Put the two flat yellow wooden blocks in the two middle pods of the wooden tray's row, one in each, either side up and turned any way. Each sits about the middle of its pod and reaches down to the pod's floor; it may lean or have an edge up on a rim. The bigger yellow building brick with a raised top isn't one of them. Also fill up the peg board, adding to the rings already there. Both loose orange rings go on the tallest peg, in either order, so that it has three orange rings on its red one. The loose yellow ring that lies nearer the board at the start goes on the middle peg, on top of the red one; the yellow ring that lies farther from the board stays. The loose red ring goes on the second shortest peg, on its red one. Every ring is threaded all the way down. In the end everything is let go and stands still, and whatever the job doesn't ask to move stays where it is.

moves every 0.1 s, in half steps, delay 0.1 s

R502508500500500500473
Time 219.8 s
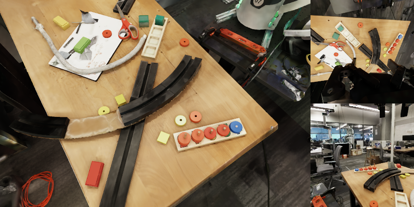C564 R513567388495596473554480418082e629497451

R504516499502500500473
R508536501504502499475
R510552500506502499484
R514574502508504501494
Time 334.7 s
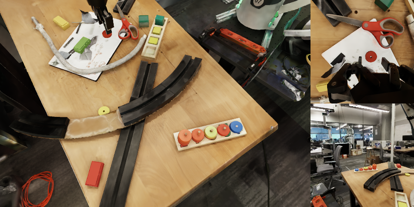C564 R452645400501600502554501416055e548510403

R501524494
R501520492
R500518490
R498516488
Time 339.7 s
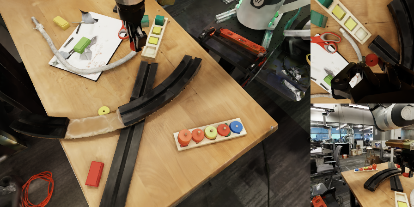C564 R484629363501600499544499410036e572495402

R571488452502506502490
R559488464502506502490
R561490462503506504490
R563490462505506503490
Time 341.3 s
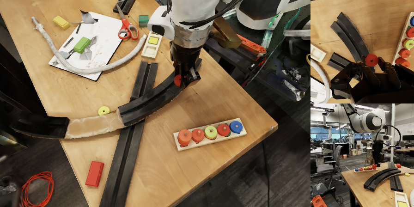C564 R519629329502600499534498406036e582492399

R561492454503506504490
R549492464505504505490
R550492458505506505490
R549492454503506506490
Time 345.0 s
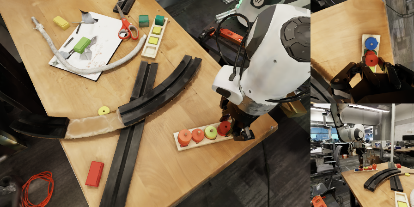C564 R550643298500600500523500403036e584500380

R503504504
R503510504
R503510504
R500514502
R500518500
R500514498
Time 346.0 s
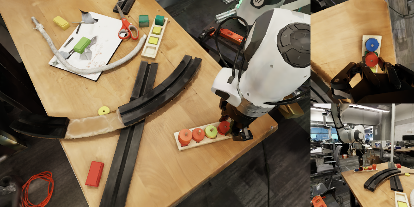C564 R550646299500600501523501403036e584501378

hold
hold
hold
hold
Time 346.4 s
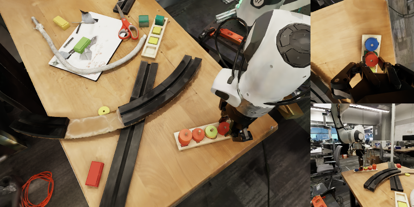C564 R550646299500600500523500403036e584502378

hold
R500498500500500500518
R500498500500500500518
R500492500500500500518
R500486502500500500511
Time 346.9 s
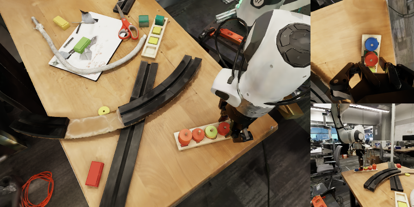C564 R550646299500600500523500403047e584502378

R500468502
R503450506
R506424511502500498528
R509402521504500497528
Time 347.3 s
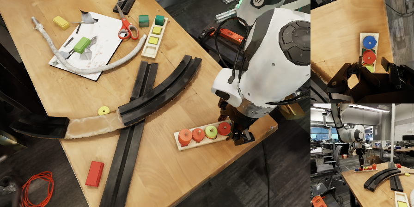C564 R549644297499600499523499403055e584501379

R513390532504500497526
R519388542504500497517
R522400549504500497509
R526416559
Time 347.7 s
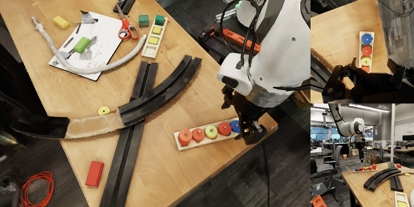C564 R549630297499600498522499403082e587496387

R526434559506500497500
R526446559506500497500
R524460551
R521470545
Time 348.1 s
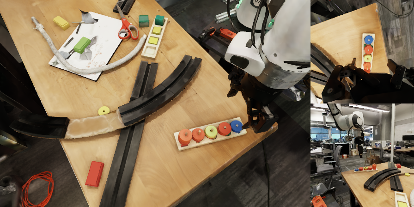C564 R550621301499600498522499402082e590492394

R519480540
R518488534
R515490530
R515492530
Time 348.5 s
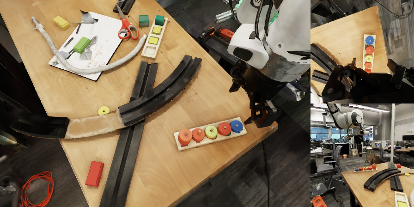C564 R551619302499600499522499402082e591491397

R512490524
R509492517
R506494509
R504498501
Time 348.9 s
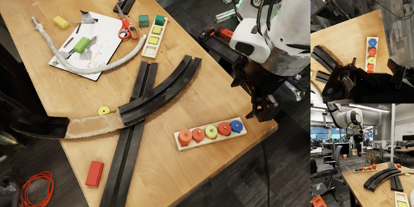C564 R553618306500600501522501402082e592490399

hold
R501502496
R499504496
R499504496
R499504496
R499504496
R499504496
R499504496
R499504496
R499502496
R499502496
R499502494
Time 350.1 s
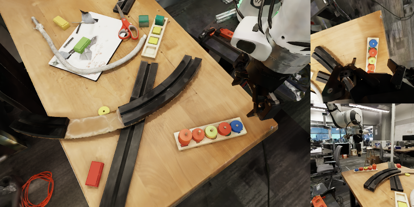C564 R553618306500600501522501403082e592490400

R499500494
R499500494
R499498494
R499498494
R497498494
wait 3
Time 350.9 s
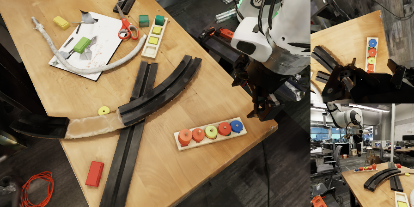C564 R553618306500600501522501403082e592490400

hold
hold
hold
hold
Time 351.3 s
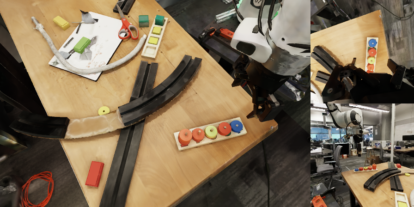C564 R553618306500600501522501403082e592490399

hold
hold
hold
hold
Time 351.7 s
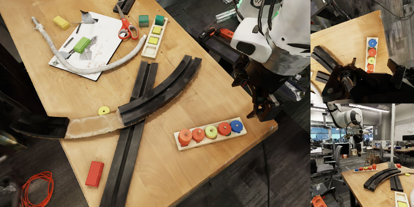C564 R553618306500600501522501402082e592490399

hold
hold
hold
hold
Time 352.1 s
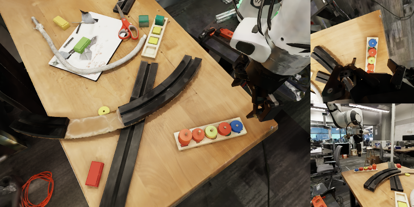C564 R553618306500600501522501402082e592490399

done
